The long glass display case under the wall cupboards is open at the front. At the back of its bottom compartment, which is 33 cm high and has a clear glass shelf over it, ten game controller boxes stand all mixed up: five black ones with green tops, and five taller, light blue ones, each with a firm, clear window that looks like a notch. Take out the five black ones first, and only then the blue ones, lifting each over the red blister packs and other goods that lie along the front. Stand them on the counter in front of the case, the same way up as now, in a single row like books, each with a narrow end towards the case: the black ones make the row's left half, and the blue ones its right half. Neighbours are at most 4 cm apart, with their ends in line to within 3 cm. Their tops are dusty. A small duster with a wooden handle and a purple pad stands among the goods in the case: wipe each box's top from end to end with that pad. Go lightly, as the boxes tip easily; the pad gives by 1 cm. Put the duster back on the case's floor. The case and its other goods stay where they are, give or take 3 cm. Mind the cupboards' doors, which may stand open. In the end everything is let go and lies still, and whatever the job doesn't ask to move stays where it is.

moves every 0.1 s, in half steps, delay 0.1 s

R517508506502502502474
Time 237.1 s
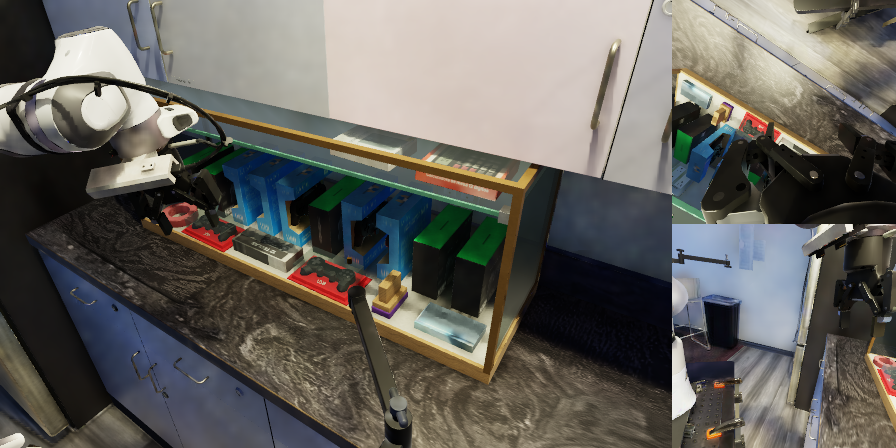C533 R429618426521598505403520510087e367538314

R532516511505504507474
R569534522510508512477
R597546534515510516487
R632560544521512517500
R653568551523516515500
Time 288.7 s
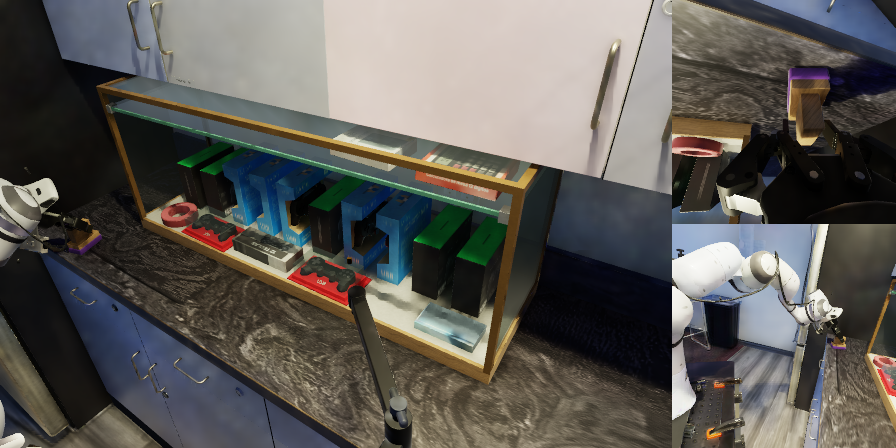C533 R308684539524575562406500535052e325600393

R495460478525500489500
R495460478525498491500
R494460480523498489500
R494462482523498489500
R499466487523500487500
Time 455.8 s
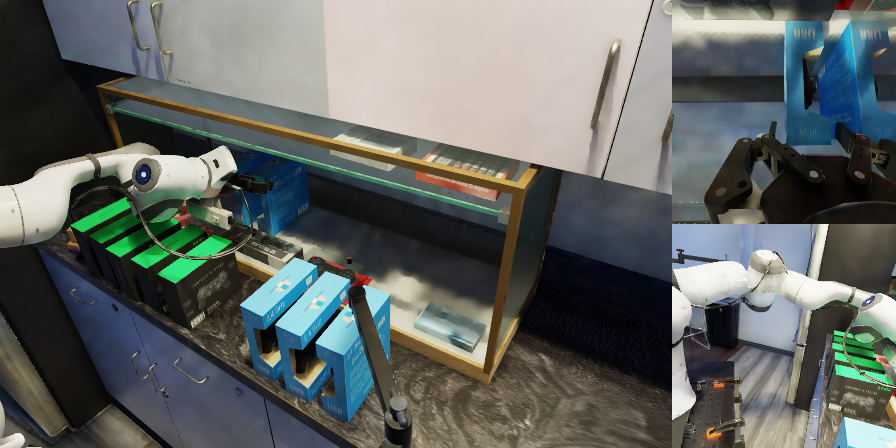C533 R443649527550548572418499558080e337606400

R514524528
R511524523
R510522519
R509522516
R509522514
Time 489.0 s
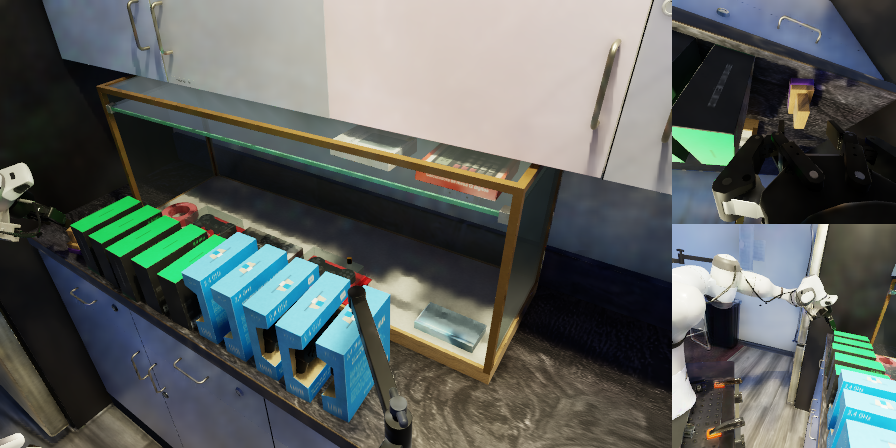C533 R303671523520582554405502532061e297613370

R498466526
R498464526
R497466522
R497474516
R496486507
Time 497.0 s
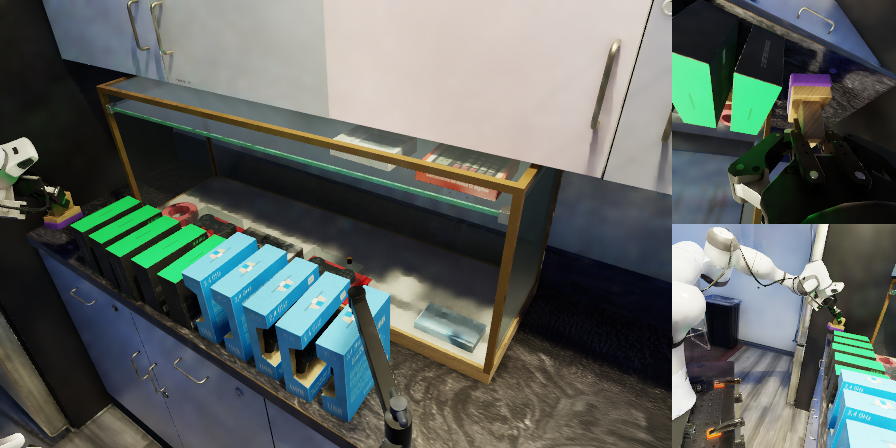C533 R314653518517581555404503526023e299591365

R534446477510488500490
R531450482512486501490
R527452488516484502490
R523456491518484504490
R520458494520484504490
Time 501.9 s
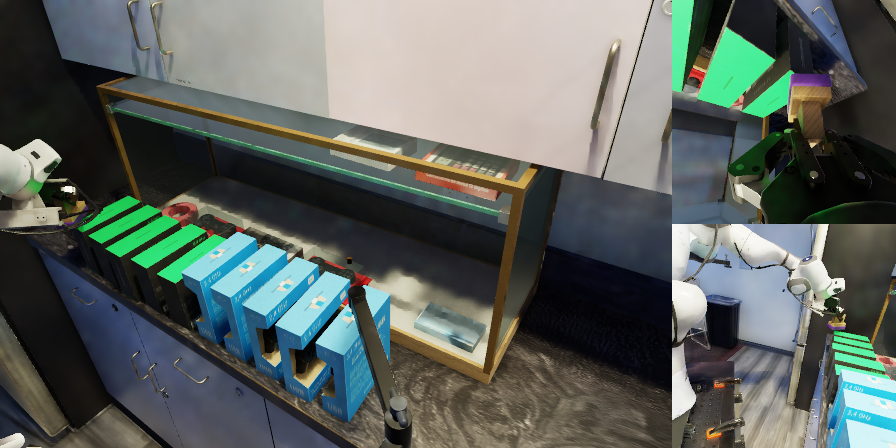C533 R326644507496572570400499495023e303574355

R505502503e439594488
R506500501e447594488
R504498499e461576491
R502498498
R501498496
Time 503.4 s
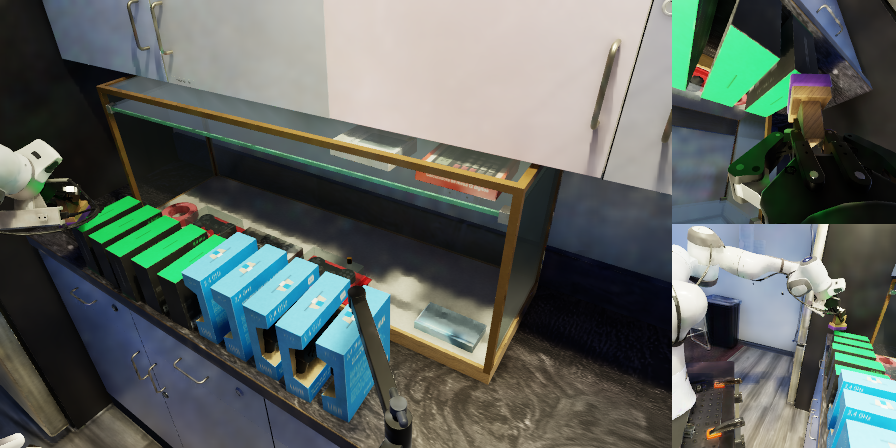C533 R327645507498571570400501496023e292593352

R497502497
hold
hold
hold
hold
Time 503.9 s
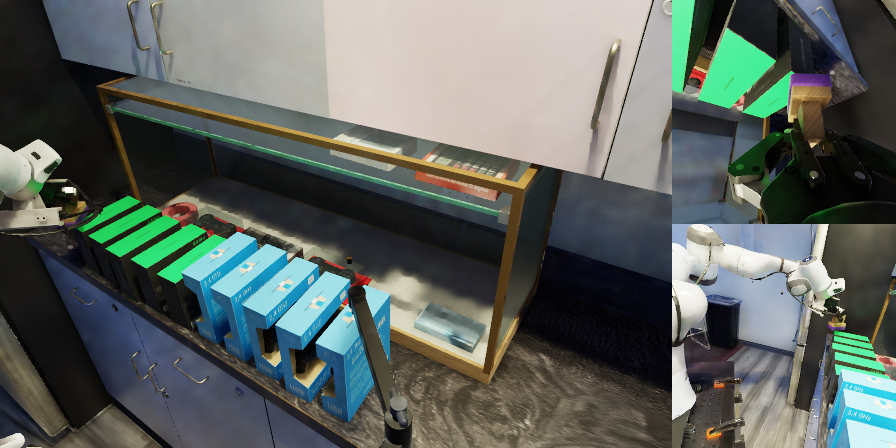C533 R326645507496572570400499495023e292591352

hold
R503500503
R503518505500504498490
R503536507500506498490
R503544507502506498490
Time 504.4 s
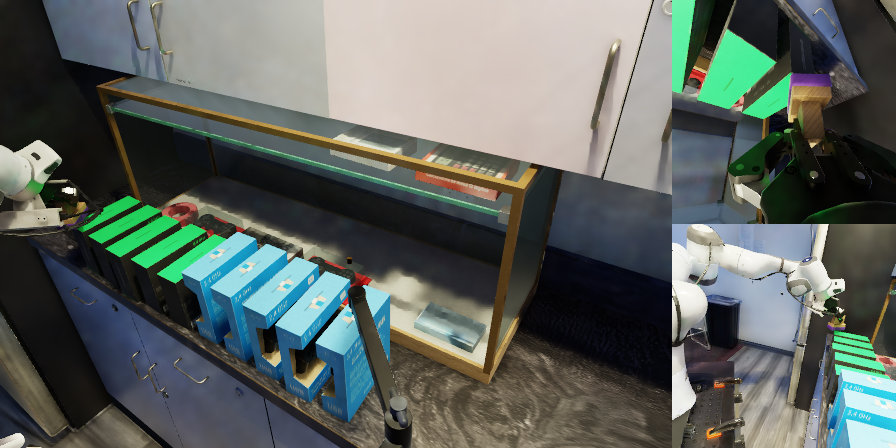C533 R326646507496572569400500495023e292591352

R506544510502506498490
R510532510504506499490
R513520513505506497490
R513514513505504497490
R513512513503504495490
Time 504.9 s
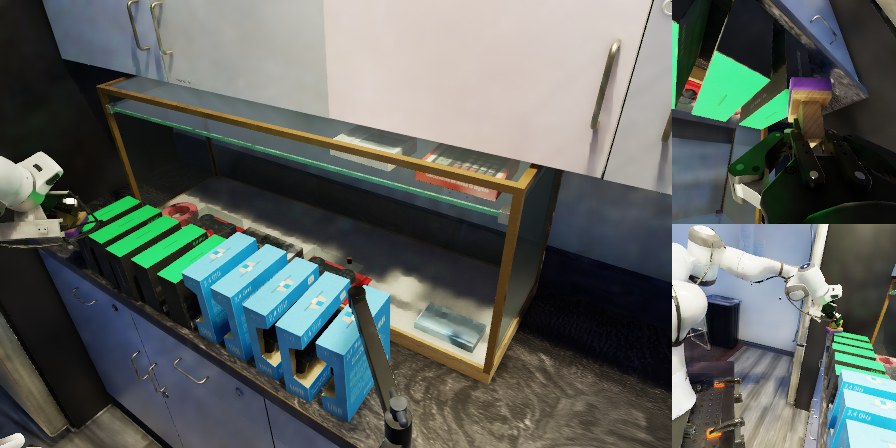C533 R325652506496572569400499496023e292592352

R515510514503504495490
R515510514503504495490
R515510514503504495490
R515510514503504495490
R513510513503504497490
R510508512
R506506510
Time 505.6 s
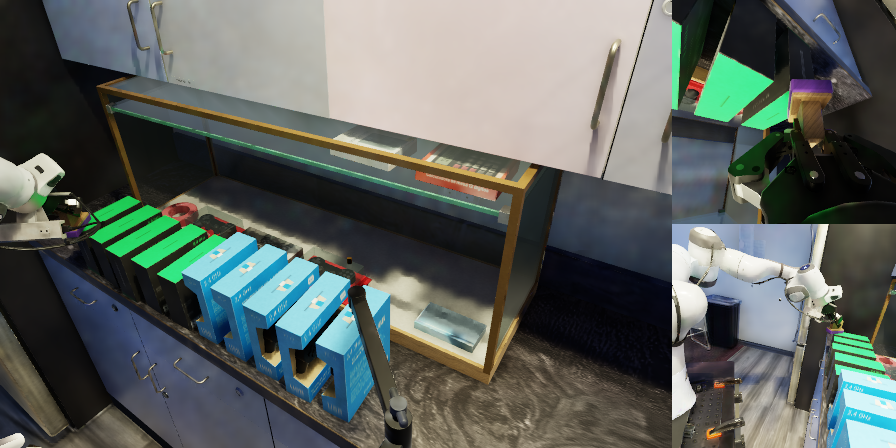C533 R326653506497572569400500497023e292594353

R503502507
R499498504
R496498501
R496498499
R496498499
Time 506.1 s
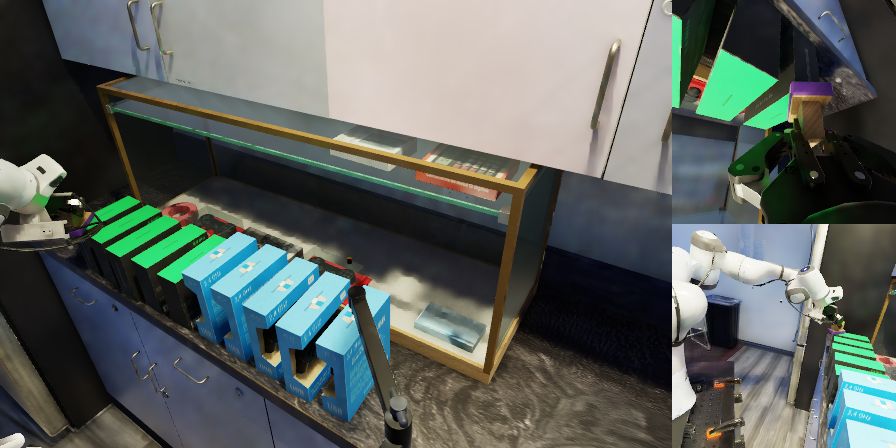C533 R327653508499571570400501497023e291596354

R496498499
R496498499
R496498499
R496498499
R496498499
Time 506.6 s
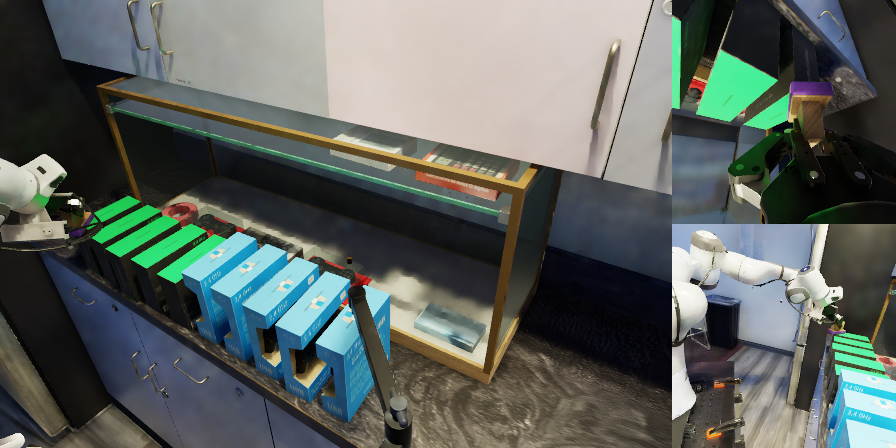C533 R327653508499571570400501498023e292596354

R496498499
R497498497
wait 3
R508498510
R519498525
R538498550
R554500570
R569506587
R574510599
R575512603497496495490
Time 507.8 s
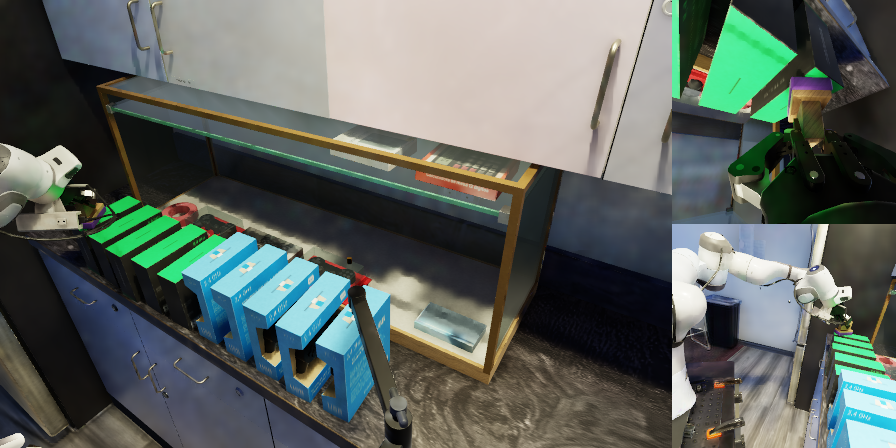C533 R334651517498571571400498499023e296596363

R573514604497494493490
R568516599497494493490
R563518592497494493490
R549520574497496493490
R536520559495496493490
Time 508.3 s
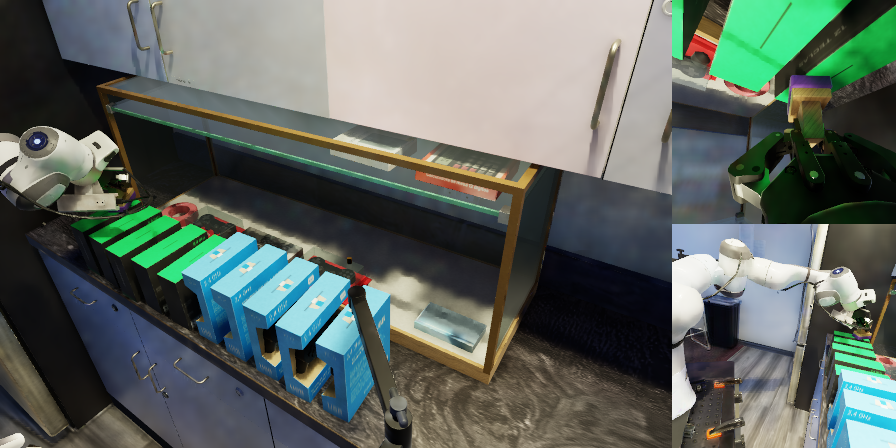C533 R348651534498570571400498499023e307600379

R518498537495496495490
R506476520495498495490
R518468492495502495490
R536466467495508497490
R573482430495518497490
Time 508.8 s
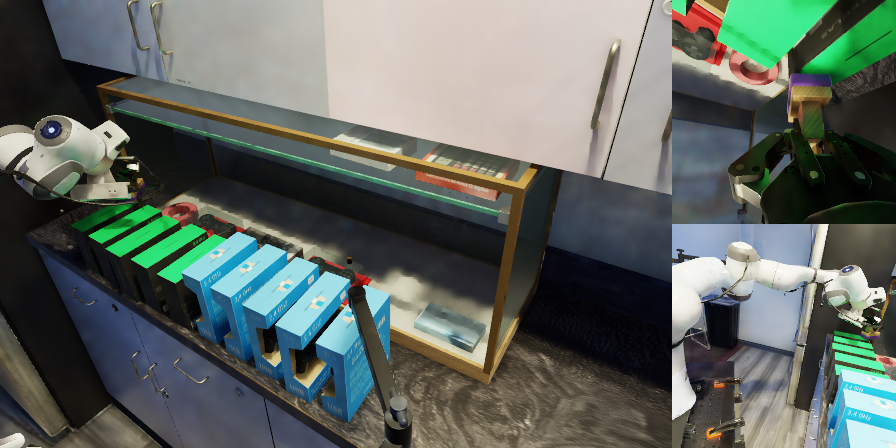C533 R352647540499570572400500499023e312601384

R603500398494526499490
R595524394494526501490
R575540404494522501490
R538546433496512501490
R513546460
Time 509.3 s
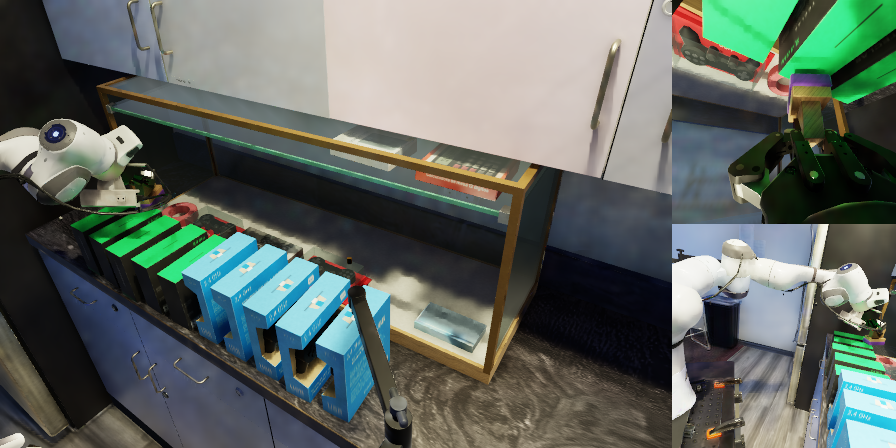C533 R368649529509572569401500512023e308600381

R499528477
R499512485
R490502473
R479500458
R459500436
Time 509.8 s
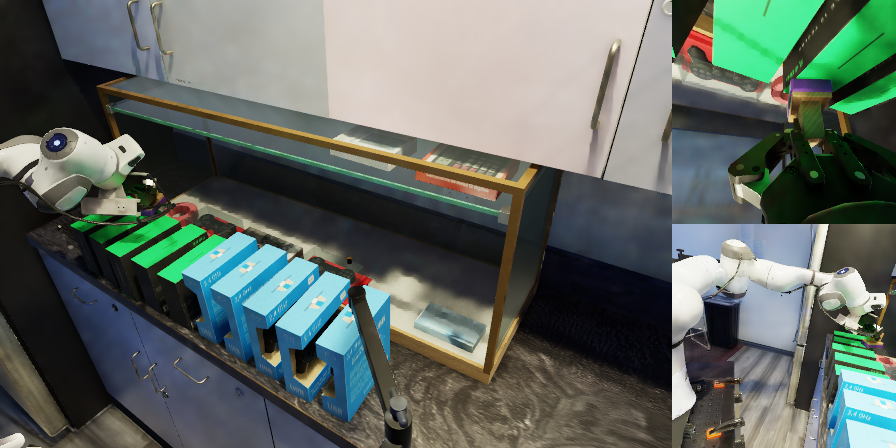C533 R368652526510572569401500514023e306600379

R445500414
R433500397
R430502384
R429502378
R433502376
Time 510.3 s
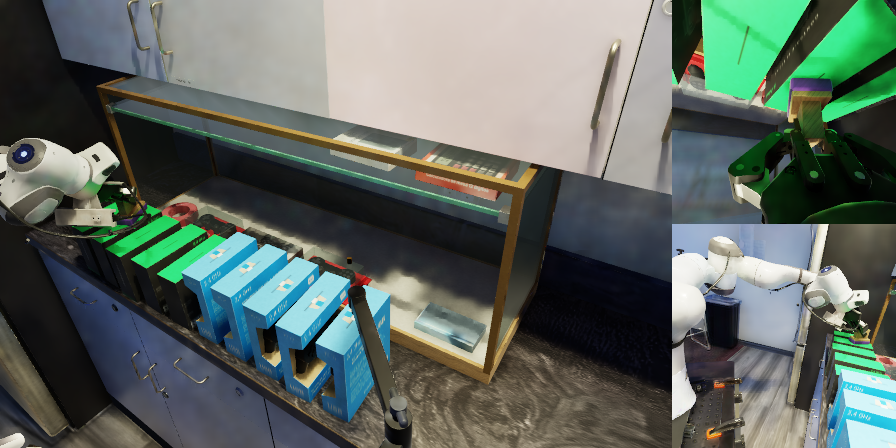C533 R357652515510572569401501514023e298599367

R439502380
R445502387
R460502405
R472502422
R489482446
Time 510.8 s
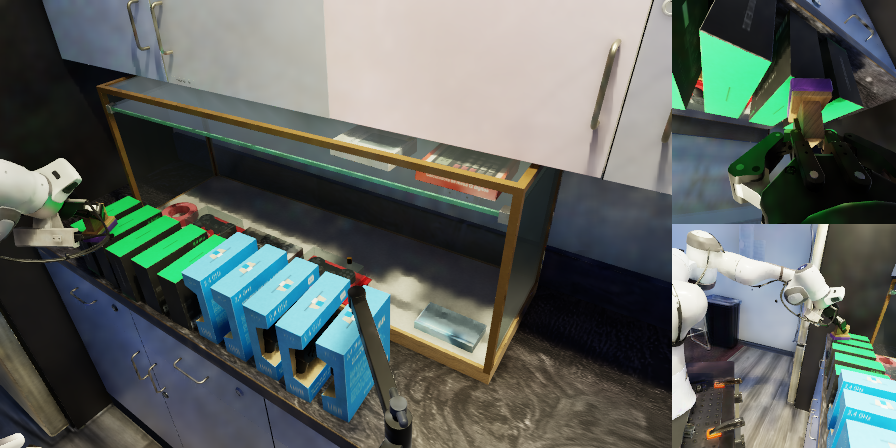C533 R344652499510571569401501513023e290596350

R502462464
R527454461500504502490
R546456451
R581472424498508502490
R606488401496510501490
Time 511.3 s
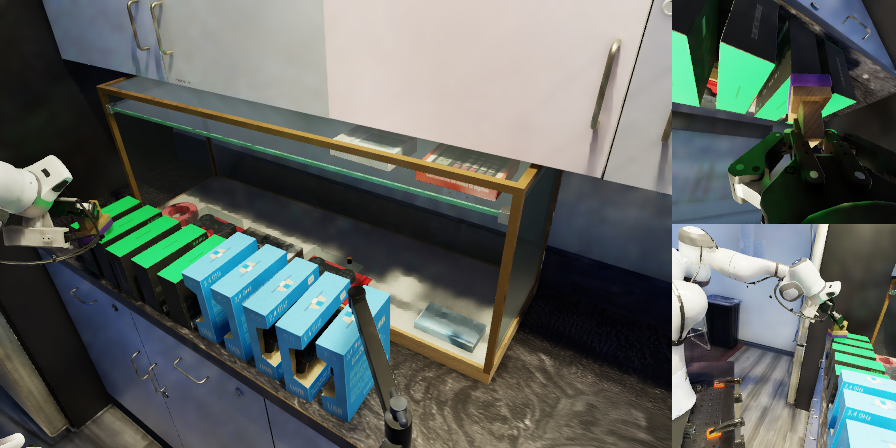C533 R346646494512570570401501516023e289594345

R598516403496508501490
R577534415496506501490
R537540445
R509538469
R498524483
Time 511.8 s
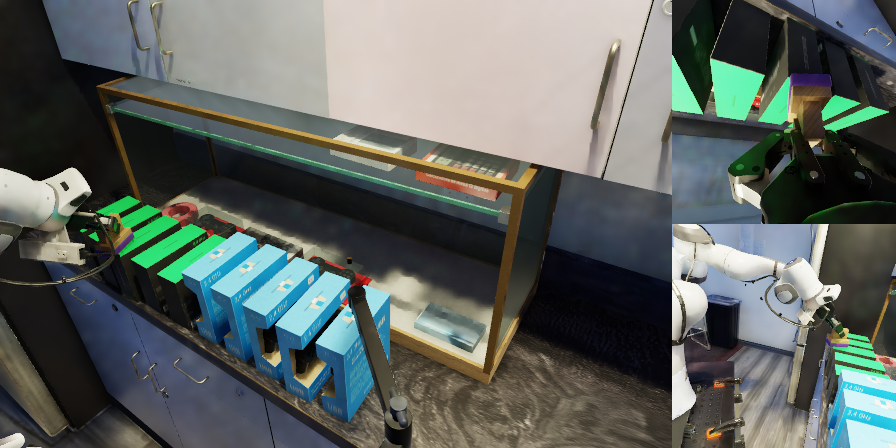C533 R362650482517572568403500523023e289591342

R496510489
R500502490
R502500490
R502500490
R502500490
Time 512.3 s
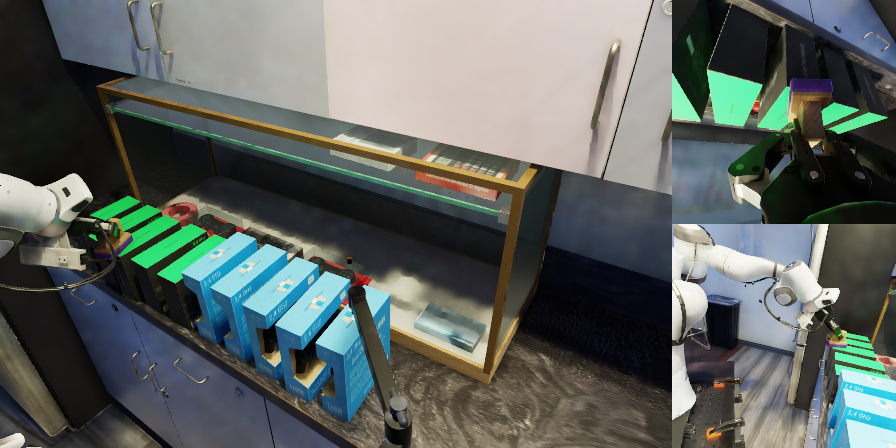C533 R361652481516572568403500523023e289591341

R502500490
R502502490
R502502490
R502502492
hold
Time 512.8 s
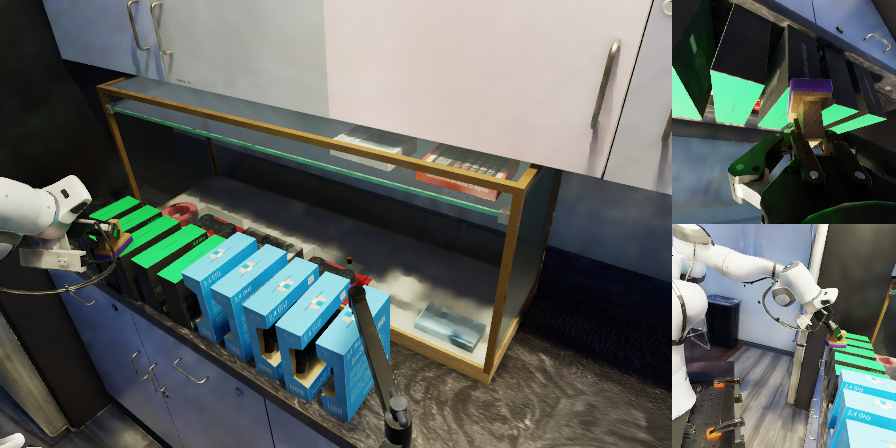C533 R361652480516571568402501522023e289591341

hold
hold
hold
hold
hold
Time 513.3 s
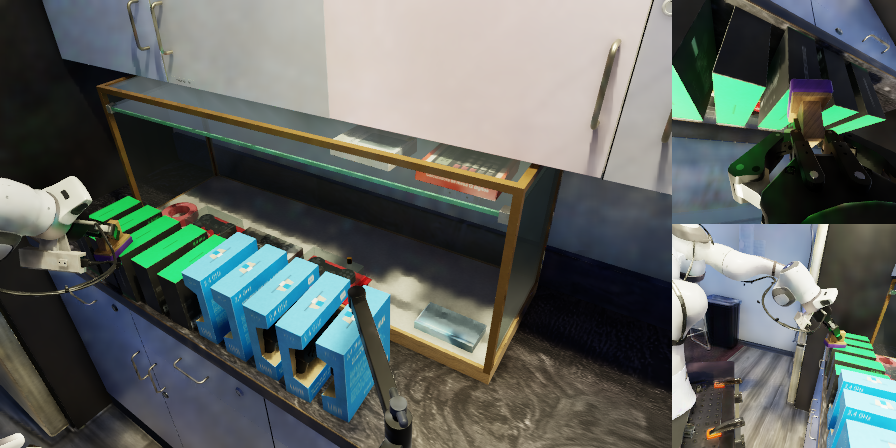C533 R361652480516571568402501522023e289589341

hold
R511500517
R520502529
R539502554
R556502578
R569502602
R575502613
R574504619
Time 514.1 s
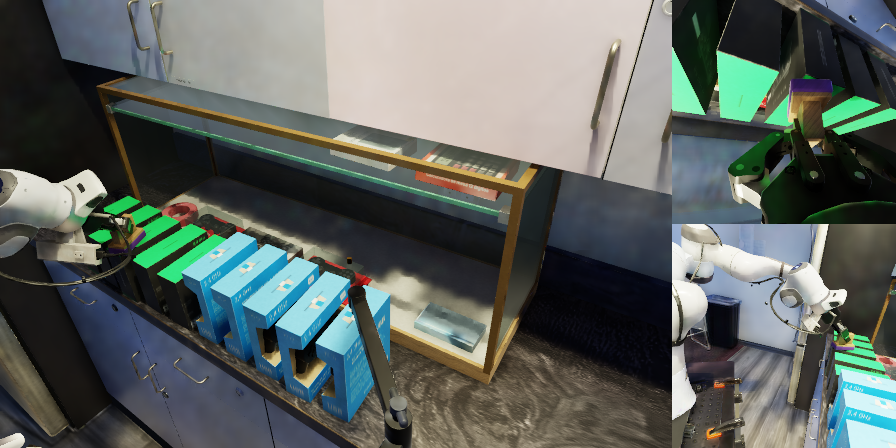C533 R369652487517571568403501523023e292590350

R571506621
R564508615
R558512609498494502490
R545516590498494500490
R535520573496494499490
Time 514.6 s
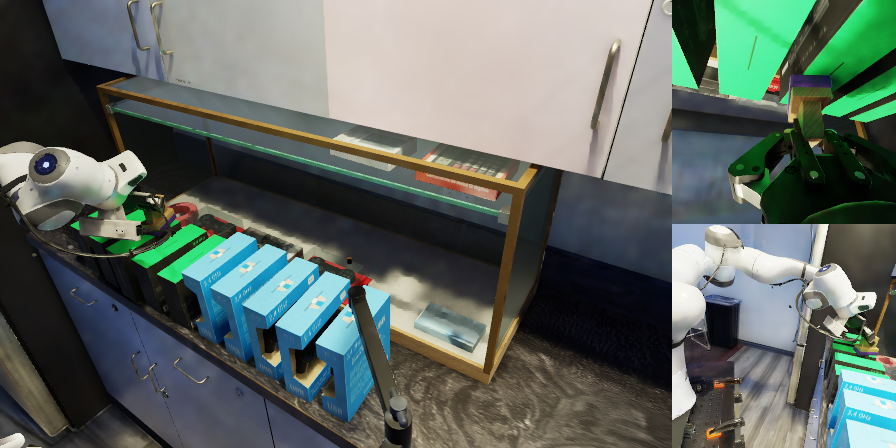C533 R382650505516570569403499523023e301591368

R520502549497496497490
R507480532495496497490
R519474506495500497490
R538472484492502498490
R579490450492510500490
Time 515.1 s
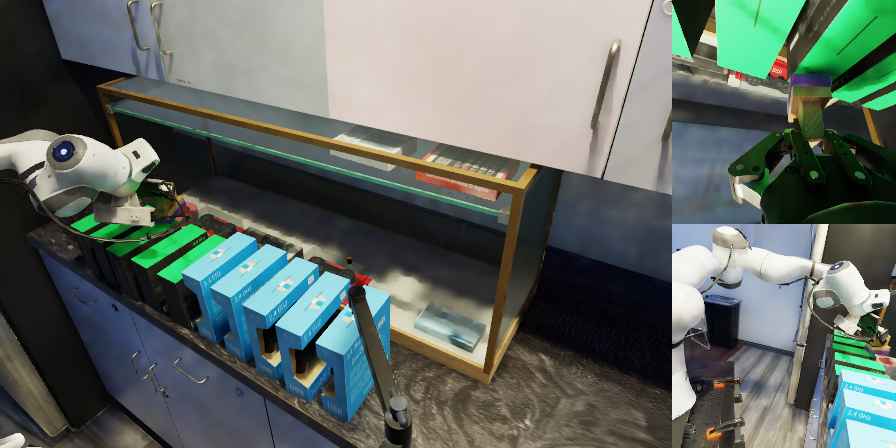C533 R387646511516569571402500522023e306591374

R610508422491514502490
R603536423491512502490
R580552434491508502490
R537556465495502503490
R507556489
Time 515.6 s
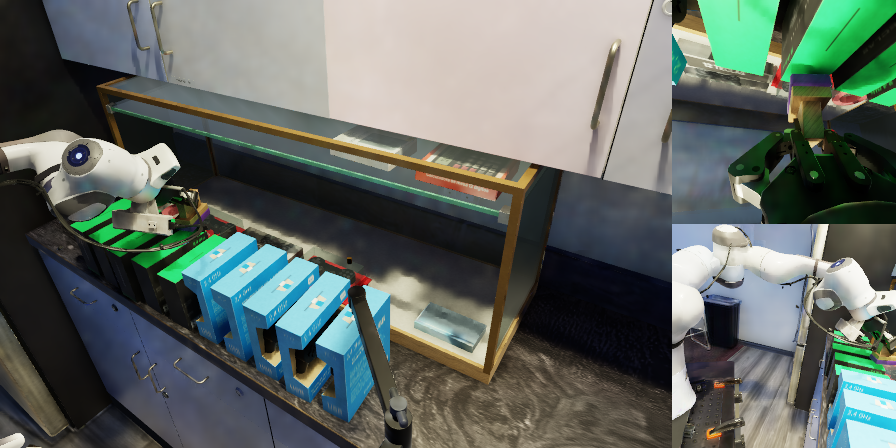C533 R404647500523570567405502531023e307590375

R491540502
R494522507
R489508493
R480506479
R461506454
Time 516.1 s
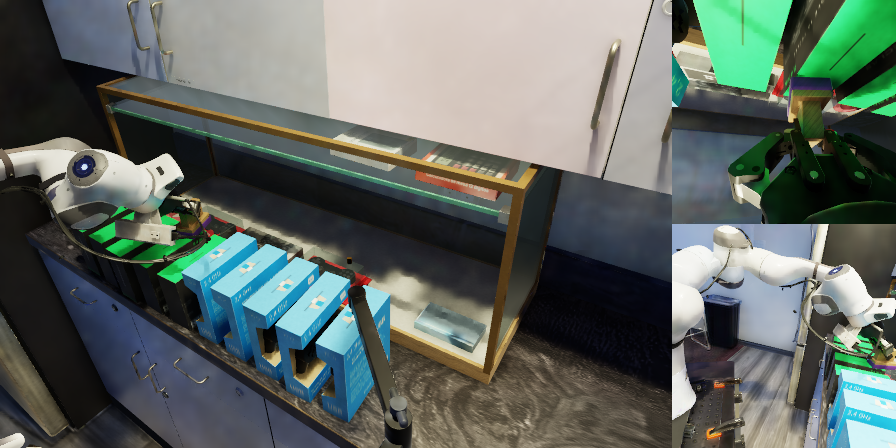C533 R404651498522571567405501530023e306591374

R445506432
R431504413
R426504401
R421502396
R421502394
